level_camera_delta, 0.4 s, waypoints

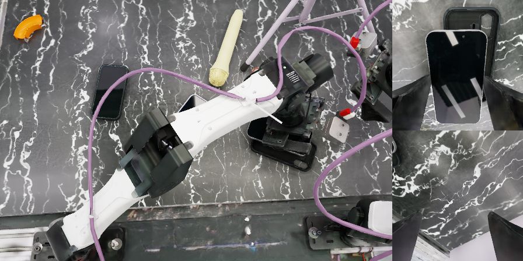R 376 668 294, -27 94 19, 59 0 81, 89. L 200 750 242, 43 88 -20, -38 -3 -92, 72. Camera 798, -1 95 32, 100 1 0

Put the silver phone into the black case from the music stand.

R500500500500500500501 L506498496500502498459
